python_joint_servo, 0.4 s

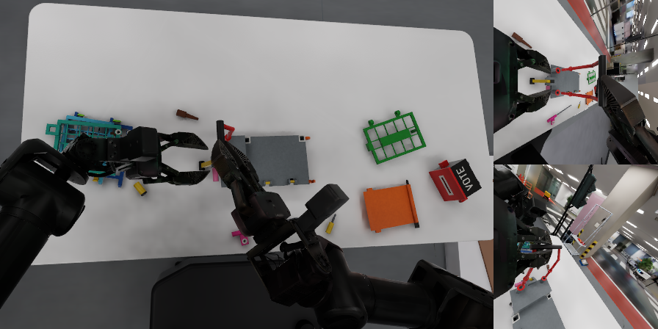R joints -24 -18 71 -118 -67 -17 -61, 428 126 236, 85 39 -35, 3 -71 -71, 13. L joints -40 57 -64 -81 37 -9 -54, 428 147 97, 5 -86 -51, -100 -6 0, 46. Camera 300 194 843, 15 -18 -97, -3 -98 18
right.servo_j([-0.425, -0.317, 1.239, -2.058, -1.167, -0.297, -1.065])
right.gripper.move(0.013)
left.servo_j([-0.700, 0.994, -1.124, -1.420, 0.639, -0.165, -0.948])
left.gripper.move(0.046)

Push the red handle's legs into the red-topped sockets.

right.servo_j([-0.444, -0.323, 1.258, -2.056, -1.175, -0.317, -1.070])
right.gripper.move(0.000)
left.servo_j([-0.694, 0.969, -1.124, -1.372, 0.632, -0.207, -0.968])
